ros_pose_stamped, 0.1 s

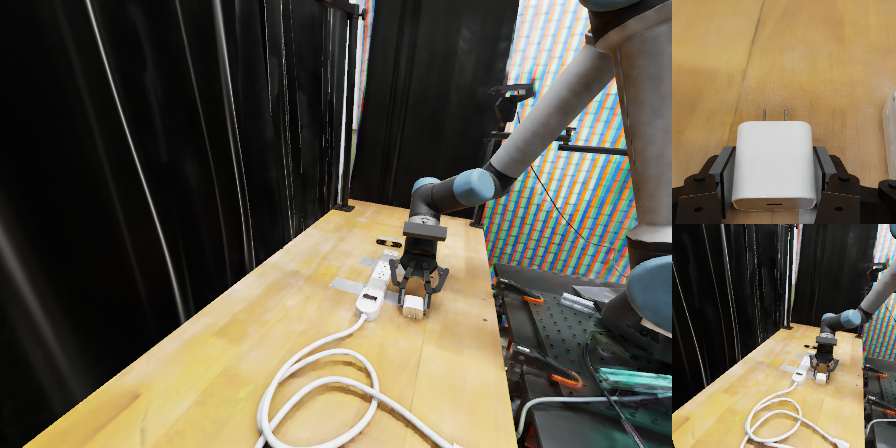R 425 55 26, -8 70 -71, 99 10 -1, 39. Camera 411 588 423, 33 -85 -40, -92 -38 4
pose: {position: {x: 0.4248, y: 0.0548, z: 0.0260}, orientation: {x: -0.619, y: -0.685, z: -0.254, w: 0.287}}
gripper: {position: 0.0394}

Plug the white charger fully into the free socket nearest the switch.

pose: {position: {x: 0.4262, y: 0.0534, z: 0.0400}, orientation: {x: -0.619, y: -0.687, z: -0.254, w: 0.282}}
gripper: {position: 0.0000}
